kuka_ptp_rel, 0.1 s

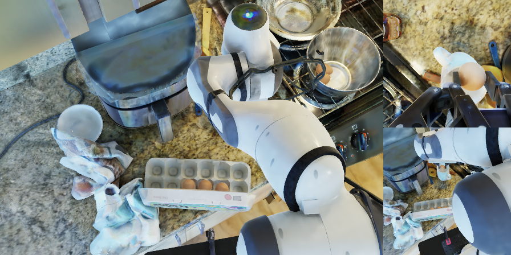R joints -3 3 0 -127 -1 130 20, 533 -20 169, 0 0 -100, 39 92 0, 36. Camera 78 173 1284, 32 -6 -95, -18 -98 0

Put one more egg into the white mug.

PTP_REL {A1 -0.17, A2 0.61, A3 -0.12, A4 0.80, A5 0.26, A6 -0.05, A7 0.01}
GRIP(26.0)
